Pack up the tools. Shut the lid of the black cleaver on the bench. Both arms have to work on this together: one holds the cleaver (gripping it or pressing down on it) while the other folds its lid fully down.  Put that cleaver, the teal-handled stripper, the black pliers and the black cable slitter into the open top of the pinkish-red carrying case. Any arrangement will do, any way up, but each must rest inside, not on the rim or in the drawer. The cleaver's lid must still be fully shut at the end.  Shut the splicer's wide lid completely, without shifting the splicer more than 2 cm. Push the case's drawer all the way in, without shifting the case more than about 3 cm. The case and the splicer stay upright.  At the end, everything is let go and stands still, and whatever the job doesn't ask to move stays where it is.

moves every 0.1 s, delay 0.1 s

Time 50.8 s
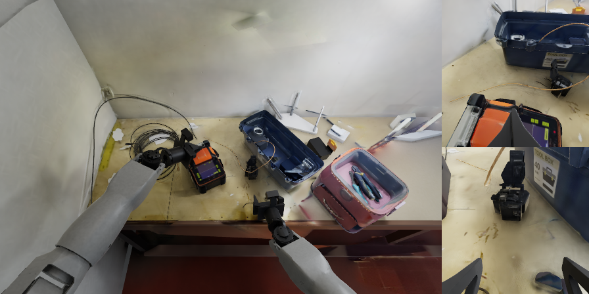C554 R543716347487538591599501514076e591649207 L481675378571542556562500422000e410632245 E500554

R490506532
R493502523
R494501515
R495500506
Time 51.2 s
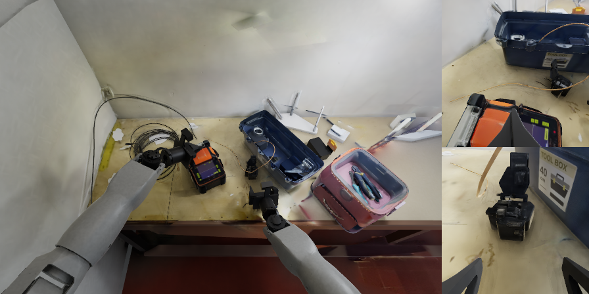C554 R541719359487536592599500514076e585650218 L481675378571542556562500422000e410632245 E500554

R495500501
R496499499
R496500499
R496500498
R496500498
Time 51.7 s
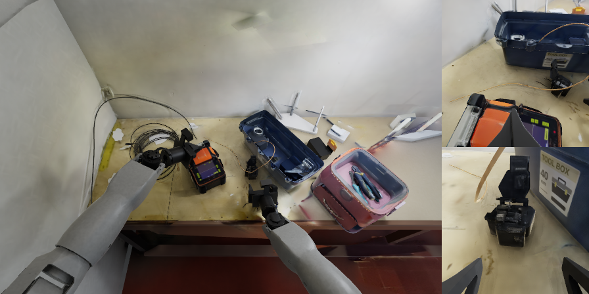C554 R541719360487536592599500514076e584650220 L481675378571542556562500422000e410632245 E500554

R497498499
R498498500
hold
hold
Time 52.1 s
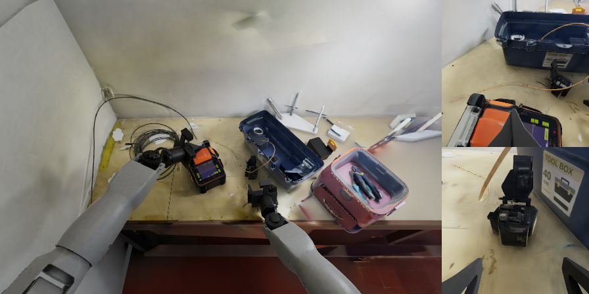C554 R540719360486536592599500515076e583650220 L481675378571542556562500422000e410632245 E500554

R495502509501504500493
R490504520503507501493
R487506524502507501500
R487498528503504501500
R494499525
